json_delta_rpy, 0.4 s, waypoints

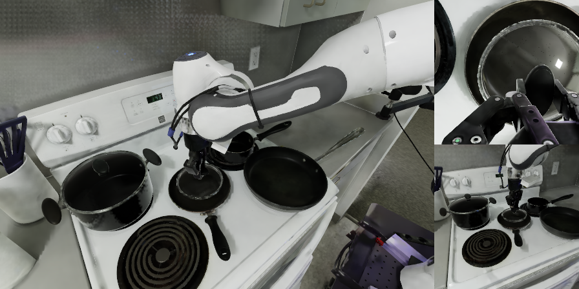R 641 270 105, -1 0 -100, -43 90 1, 35. Camera 287 548 589, 54 -54 -64, -71 -71 0

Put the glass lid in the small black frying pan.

{"arm": {"position": {"x": -2.5, "y": 1.1, "z": -32.9}, "rotation": {"roll": -0.3, "pitch": -0.4, "yaw": -0.8}, "grip": 0.00}}
